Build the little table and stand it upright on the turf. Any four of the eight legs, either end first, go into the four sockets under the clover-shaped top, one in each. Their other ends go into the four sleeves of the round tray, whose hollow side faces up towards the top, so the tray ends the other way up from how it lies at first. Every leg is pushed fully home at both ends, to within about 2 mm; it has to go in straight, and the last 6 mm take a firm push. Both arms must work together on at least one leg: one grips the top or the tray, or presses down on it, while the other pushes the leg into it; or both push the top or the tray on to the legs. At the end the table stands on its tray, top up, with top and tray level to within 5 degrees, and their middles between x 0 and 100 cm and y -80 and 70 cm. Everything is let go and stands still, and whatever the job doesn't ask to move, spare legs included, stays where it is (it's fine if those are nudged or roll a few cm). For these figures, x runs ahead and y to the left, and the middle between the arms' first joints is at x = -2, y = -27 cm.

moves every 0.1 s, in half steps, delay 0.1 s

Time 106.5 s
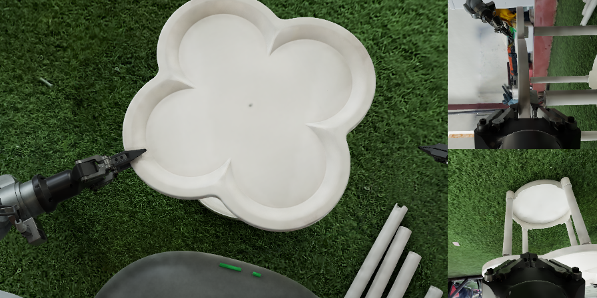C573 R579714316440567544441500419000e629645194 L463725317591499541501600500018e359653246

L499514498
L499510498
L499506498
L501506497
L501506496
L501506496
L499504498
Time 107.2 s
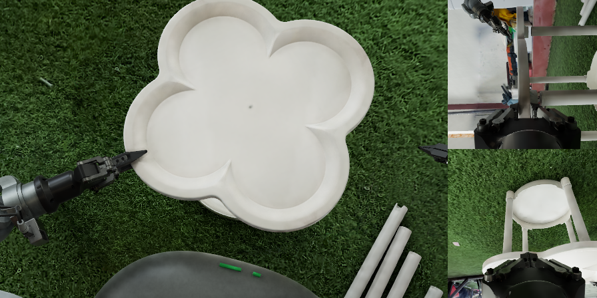C573 R579714316440567544441500419000e629645194 L463727317591500541501600500018e359655245

hold
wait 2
L499504498
L499506496
L499506496
L499502498
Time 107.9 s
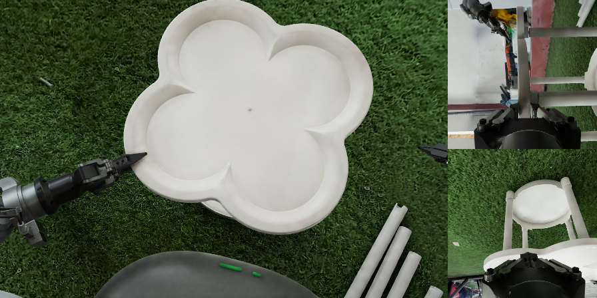C573 R579714316440567544441500419000e629645194 L463728316591500541500600499018e359655245

L500500500500500500514
L501500502500500500511
L501502502500500500509
L498506501
L497508499499500503510
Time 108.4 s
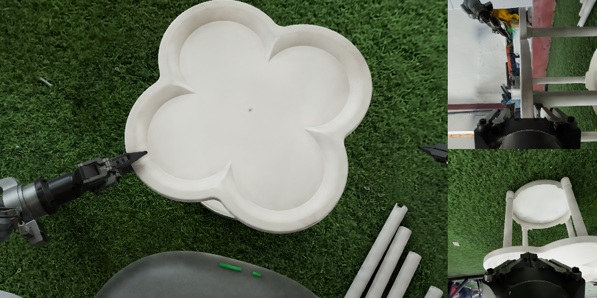C573 R579714316440567544441500419000e629645194 L463728317591500541501600499028e360656244

L499510498499500503510
L499512498501500502507
L499512498
L497510499
L497510499
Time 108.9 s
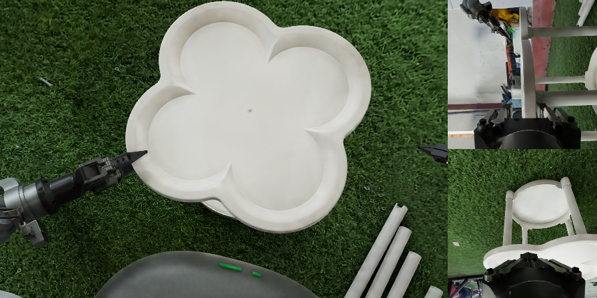C573 R579714316440567544441500419000e629645194 L463729317591499541501600500038e360657244

L497508499
L499508496
L499508496
L499508496
L499506498
L499506498
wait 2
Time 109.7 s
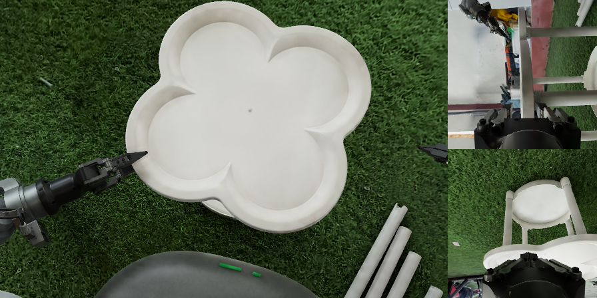C573 R579714316440567544441500419000e629645195 L463730317591500541500600500038e360657244

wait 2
R487502517500502500500
R473504534500504500500
R447504563503508501500
R432506581503510501500
R411506594501510502500
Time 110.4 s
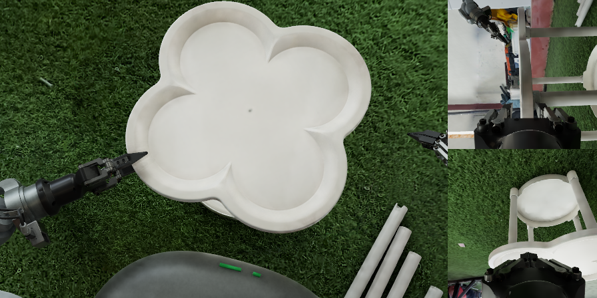C573 R574716325443567547437500422000e628650201 L463730316591500541500600500038e360657244

R407506602501512502500
R404508605501512502500
R405510602501512502500
R414524591503510501500
R426540577501508502500
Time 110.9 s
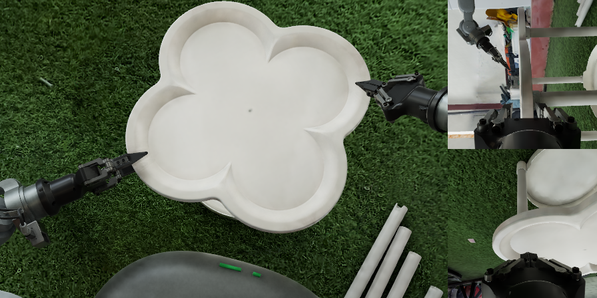C573 R554719350449567554428500431000e621664222 L463730316591500541500600500038e360657244

R459556541 L500502500500500500488
R481562513e489508518 L500506500500500500488
R500554500e501496504 L500510500500500500491
R503542497 L500510500
R504524501 L500508500
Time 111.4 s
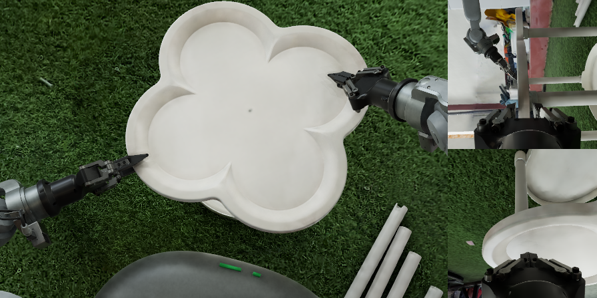C573 R546731357449566555426500433000e615670231 L463732316591500541500600500026e361658243

R502518499 L501508502
R501516497 L499510503
R501518497 L498514501
R504522494 L497518499
R506528492e506494498 L495524497
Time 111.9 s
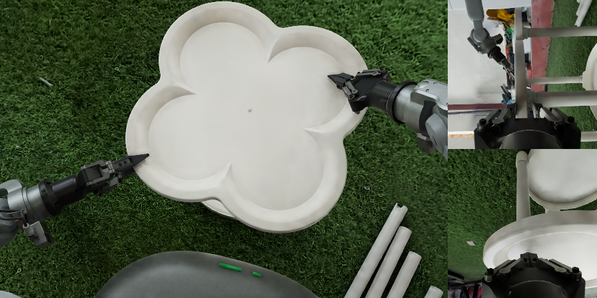C573 R546733358449565556426500432000e615670231 L463732317591499541501600500027e362661243

R507530489e506492498 L492526496
R510534484 L492528496
R508528487 L492522496
R509524489 L494520496
R509524489 L494520496
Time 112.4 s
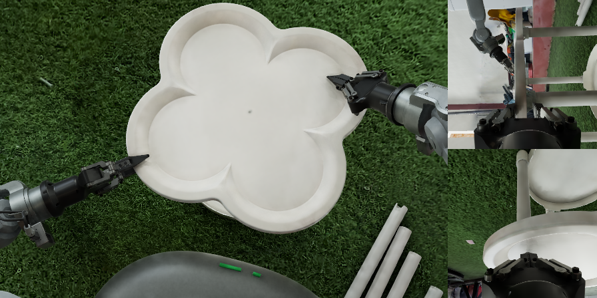C573 R546734358448564556426500432000e615670231 L463734317591497541503600501028e362663242

R508524487 L494520496
R508524487 L494520496
R507524489 L494520496
R507524489 L494520496
R508524487 L494520496
R508524487 L494520496
R509524489 L494520496
R509524489 L494520496
R506524487 L494520496
R506524487 L494520496
R507502489 L494508496497500505517
R505480490 L494498496497500505517
R504434492 L479494494497500503512
R501392497 L470488497
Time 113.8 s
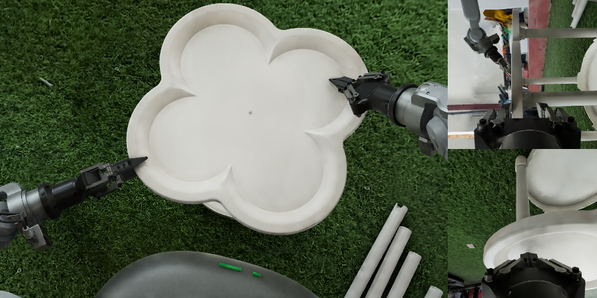C573 R547733356450567554426499433000e617667230 L462735315591501541500600499043e361661243

R534402464504492501500 L448494494
R569442421504486499500e551430423 L434496490
R601482398499488496500e551428399 L434498490
R602490393499488498500 L443498491
R596498395499488498500 L459498497
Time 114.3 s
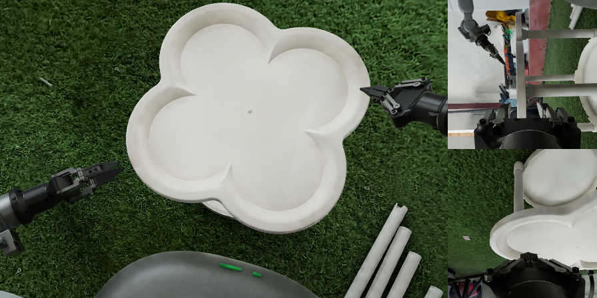C573 R559716341444566551433500426000e625655217 L449734313591500540500600499044e359654244

R595500398499488498500 L470498499
R578496416499490498500 L485496501
R566500432499494498500 L492498502
R545500452499496498500 L499496503
R534502464497496499500 L499496504
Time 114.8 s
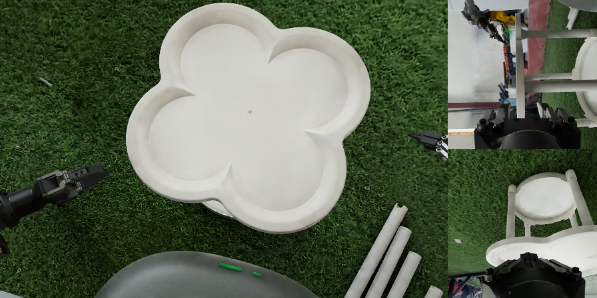C573 R577714321440566545440500420000e629644199 L444734312591501541500600499044e358652244

R517500482 L499496504
R509502495 L499496503e501504491
L499496503e501504491
hold
hold
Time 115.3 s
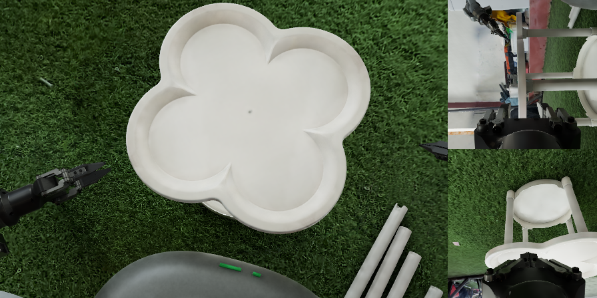C573 R580715317439566544442500419000e629643196 L444733312591500541500600499044e358652244

hold
hold
hold
hold
hold
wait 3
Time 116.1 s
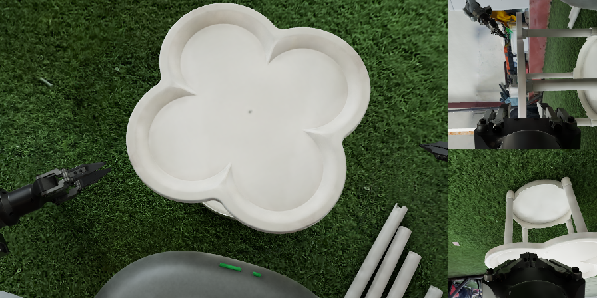C573 R580715317439566544442500419000e629642196 L444733312591500541500600499044e358653244

hold
hold
hold
hold
hold
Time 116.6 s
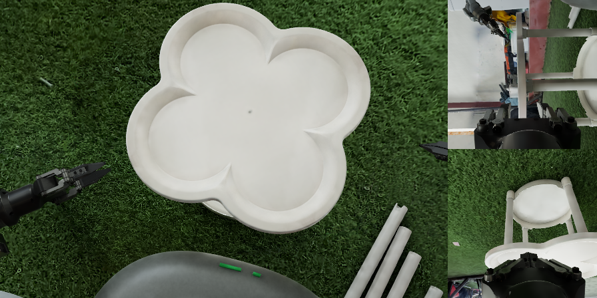C573 R580715317439566544442500419000e629642196 L444733312591500541500600499044e358653243

done
